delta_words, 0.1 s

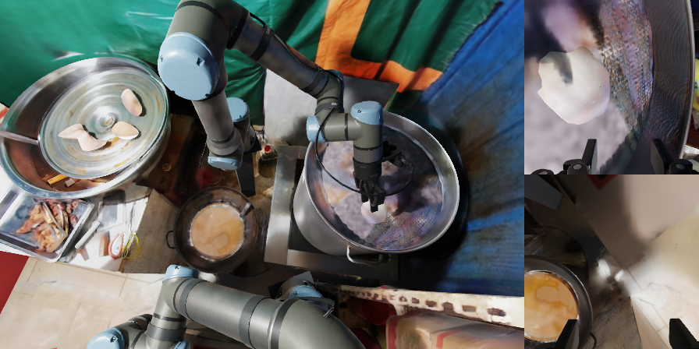R -316 917 -136, 1 100 0, -71 1 -71, 76. L 337 789 209, 25 77 -58, 19 -63 -75, 49. Camera 1749, 0 93 36, 100 0 0

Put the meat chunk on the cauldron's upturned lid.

R right 0 close 1 L right 24 down 29 away 35 tipnear 4 ccw 8 tipleft 3
